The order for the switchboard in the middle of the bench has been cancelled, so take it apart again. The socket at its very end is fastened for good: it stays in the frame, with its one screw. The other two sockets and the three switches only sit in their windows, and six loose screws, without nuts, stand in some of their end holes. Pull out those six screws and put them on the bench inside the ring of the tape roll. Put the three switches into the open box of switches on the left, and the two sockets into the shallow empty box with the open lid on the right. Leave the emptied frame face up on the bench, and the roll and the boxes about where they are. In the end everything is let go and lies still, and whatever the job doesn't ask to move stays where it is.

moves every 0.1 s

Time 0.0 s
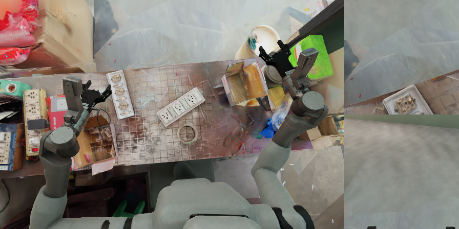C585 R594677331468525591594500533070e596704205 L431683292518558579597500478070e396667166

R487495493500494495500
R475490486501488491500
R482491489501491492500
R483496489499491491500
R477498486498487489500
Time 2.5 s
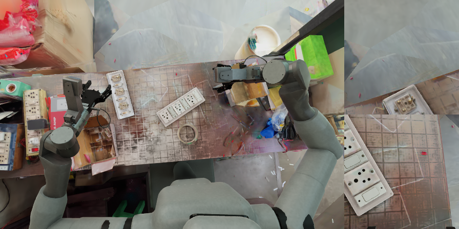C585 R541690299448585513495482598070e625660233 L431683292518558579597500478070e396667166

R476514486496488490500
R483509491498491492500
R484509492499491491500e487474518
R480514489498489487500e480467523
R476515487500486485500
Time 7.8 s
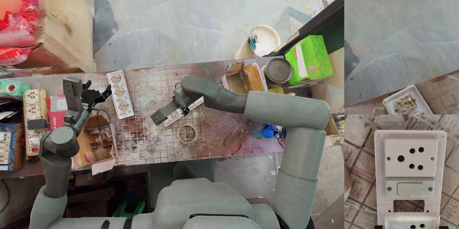C585 R509715275494600496444500583057e586624254 L431683292518558579597500478070e396667166

R527493510501504499490
R534492514502505499490
R521495509
R521495509501502500490
R528493511502502500490e520488492
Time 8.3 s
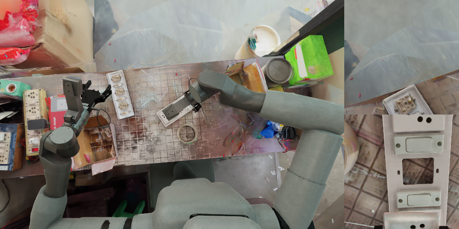C585 R522712279495600497449499586057e596621251 L431683292518558579597500478070e396667166

R535492515503504500490e524486489
R523493510502503499490
R522494509501503499490
R528493511501503500490
R535492515502505500490
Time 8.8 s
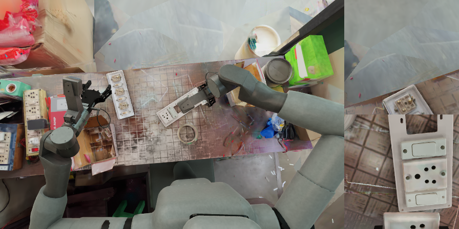C585 R536708285495600500454498589057e606616247 L431683292518558579597500478070e396667166

R523494510502503500490
R523495509502503500490
R529495510502503499490e515491489
R535494514502504499490e516490487
R523494510501503500490
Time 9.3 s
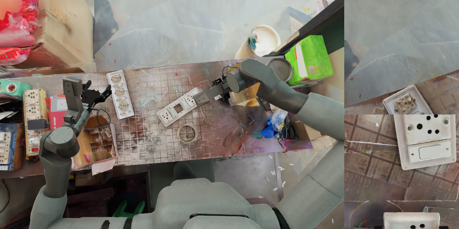C585 R550706290496600503459496591057e614614241 L431683292518558579597500478070e396667166

R524496510502503500490
R530497513502504500490
R535497514502505499490
R523497511502503499490
R523498510501503500490
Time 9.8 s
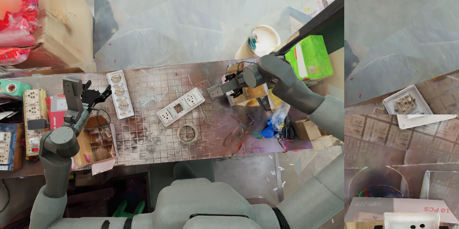C585 R563704295497600506463494593057e621614237 L431683292518558579597500478070e396667166

R530499512502503500490
R537500515502505499490
R524499510501504500490
R518511510
R517522510501502500490
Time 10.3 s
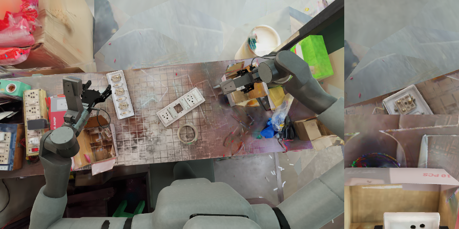C585 R575707300497600508468491594057e625616234 L431683292518558579597500478070e396667166

R519527508
R511517504
R505515503
R501516503
R500517502e500513504
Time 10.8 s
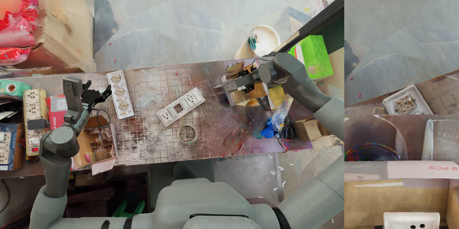C585 R579716302497600508469491595057e625620235 L431683292518558579597500478070e396667166

R500514501e501512503
R500511500
R501509502
R501508503
R500508502
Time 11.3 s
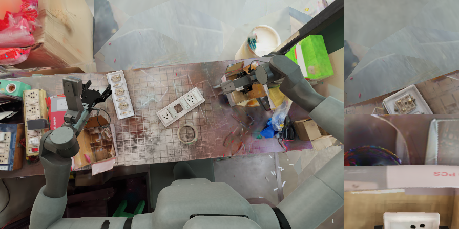C585 R579720302497600508470492595057e625623236 L431683292518558579597500478070e396667166

R499508501
R499507501
R500504501
R501502502
R501501502
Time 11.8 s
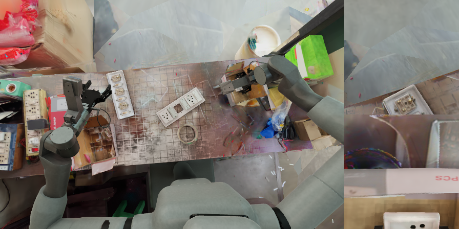C585 R579722302497600508469492595057e625624237 L431683292518558579597500478070e396667166

hold
hold
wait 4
R500500500501500499514
R500500501501500499514
R499490498500500500511
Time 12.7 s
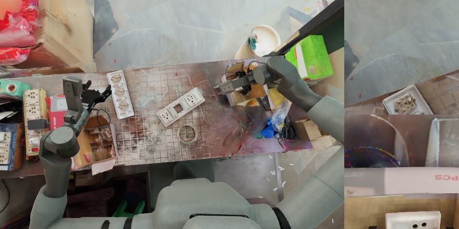C585 R579722303498600508469491595068e625623237 L431683292518558579597500478070e396667166

R500479498
R500468499
R500463498
R493469498502496500500
R487478498501491500500
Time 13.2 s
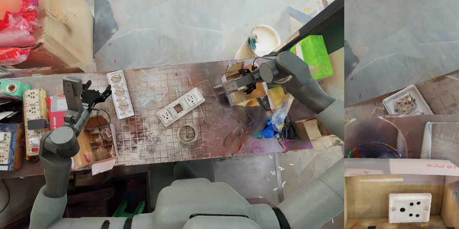C585 R577709301498600508465491593069e626618234 L431683292518558579597500478070e396667166

R483489496500486500500
R481495497501483500500
R480499496501482500500
R478500496500482500500
R477501496500482499460
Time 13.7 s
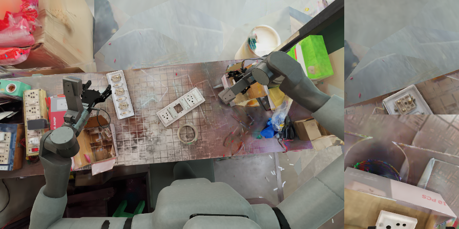C585 R567707299495600507438491578063e623617236 L431683292518558579597500478070e396667166

R478501496500482499460
R478501496500482499460
R478502497500482500476
R478502496500482500488e484493508
R479502496500483499500e483492508
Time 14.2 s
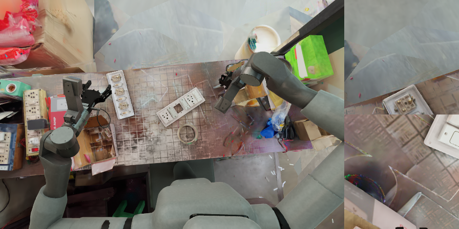C585 R555708296493600504415492552015e616615241 L431683292518558579597500478070e396667166

R480502497501482499500
R479502498501482500500
R479504496500483500500
R478505497500482500500
R478506497500482499500
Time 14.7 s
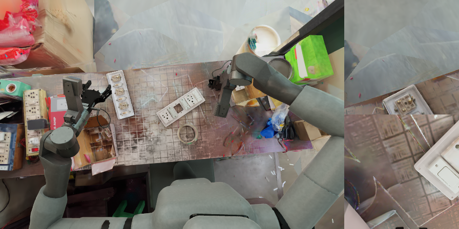C585 R545709294493600502403492521014e608615245 L431683292518558579597500478070e396667166

R477506496500483499500
R477507496500482500500
R478507496500482500500
R478508496500483500500
R478508496500482500500
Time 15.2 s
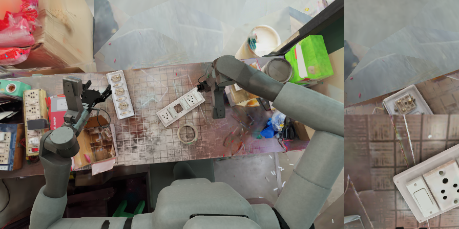C585 R534713292493600500401493488014e599618250 L431683292518558579597500478070e396667166

R478509496500482500500
R478509496500482500500
R480508496500484500500
R483507497500487500500
R485505497500489500500
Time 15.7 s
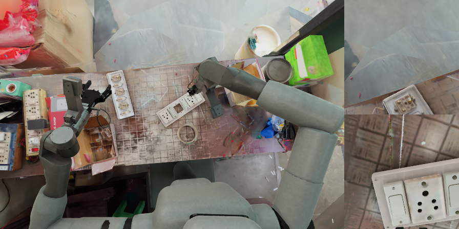C585 R525716290494600498409494459014e592622253 L431683292518558579597500478070e396667166

R491503498500494500500
R492503499500496501500
R493503500500495501500
R492503498499494500500
R492503498500494500500
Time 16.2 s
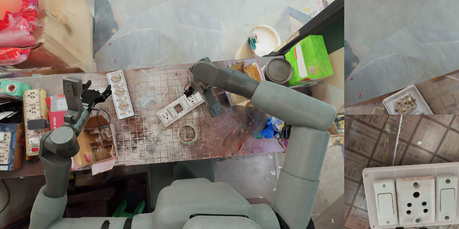C585 R521718290495600497414494450014e588624254 L431683292518558579597500478070e396667166

R491503499500494500500
R492503498500495500500
R494502500
R497500500e497496500
R499500500e498495499
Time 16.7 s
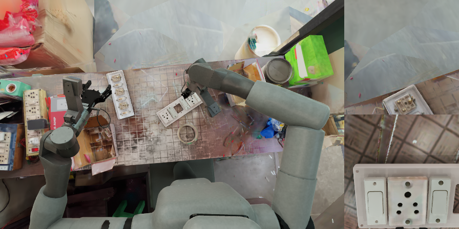C585 R519719289495600496417493445014e586626254 L431683292518558579597500478070e396667166

R501499502
hold
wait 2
R500502500500499501500
R500506499
R501507498499499500500
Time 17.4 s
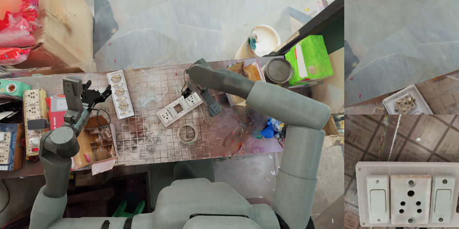C585 R519720289494600497417494444014e586626254 L431683292518558579597500478070e396667166

R501508498
R501508499
R500507498500499500500e497497500
R500506499e496494500
R501504500
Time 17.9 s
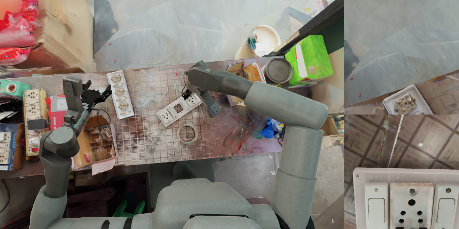C585 R519723289494600496418493443014e585626254 L431683292518558579597500478070e396667166

R500504500
R499504500
R500505499
R500505499e495496500
R500505499e495495500
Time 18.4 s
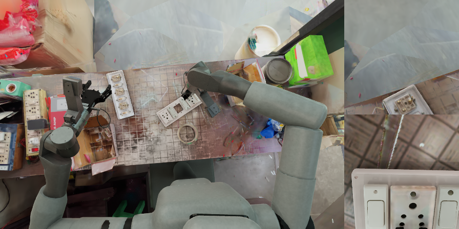C585 R519724289494600497418493443014e584626254 L431683292518558579597500478070e396667166

R500500500
hold
hold
hold
R500503500
R500506500
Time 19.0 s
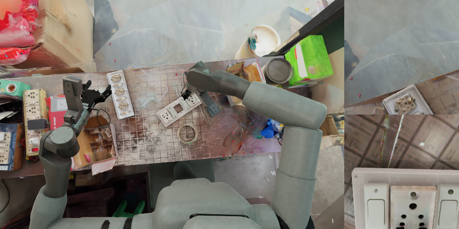C585 R519724289494600497418494443013e583625254 L431683292518558579597500478070e396667166

R500505500500500500495
R500504499500500500495
R500504498500500500495
R500503497499500500495
R501503497499500500495
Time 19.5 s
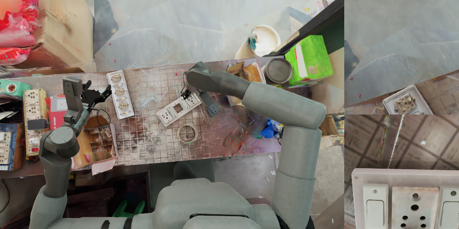C585 R519725289494600497418494443001e583625254 L431683292518558579597500478070e396667166

R501503498
R500502499
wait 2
R501495500500500500508
R501489501
R501481502
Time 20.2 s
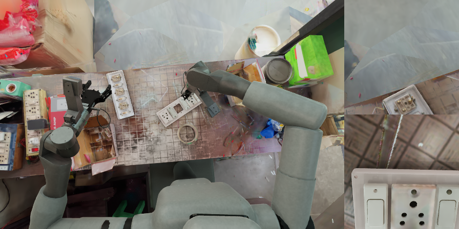C585 R519723289494600496418493443000e583624254 L431683292518558579597500478070e396667166

R502475504
R502483504e499484497
R501493503e498491498
R501498502
hold
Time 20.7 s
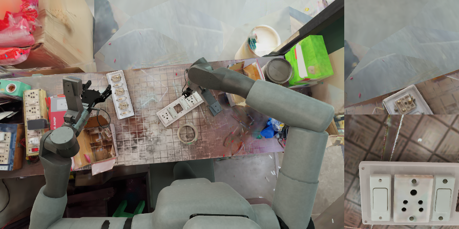C585 R519718290494600497418493443000e583620253 L431683292518558579597500478070e396667166

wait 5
R499503499500500500514
R499506499500500500514
R499506498499500500510
R499507498
R499508499
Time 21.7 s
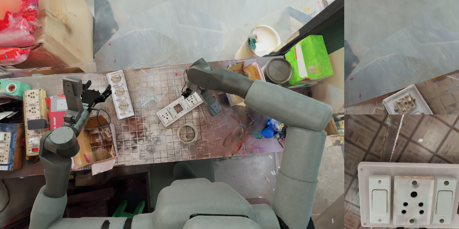C585 R519720289495600497418494443014e583621254 L431683292518558579597500478070e396667166

R499507498
R499506498e496498500
R499507498e496498500
R501506500
R500505499
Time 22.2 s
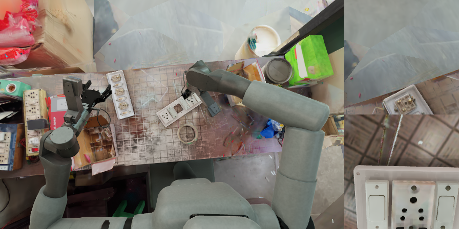C585 R519722289494600497418493443014e582621254 L431683292518558579597500478070e396667166

R500505499
R500506499
R500506499
R500505500
R500505500
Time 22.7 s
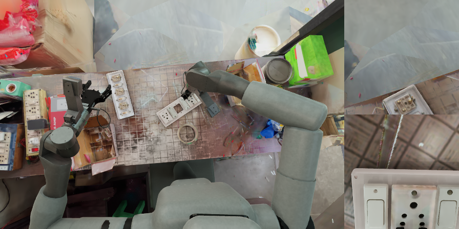C585 R519724289494600497418494443014e582622254 L431683292518558579597500478070e396667166

R499506500
R500500500
R500500500
hold
hold
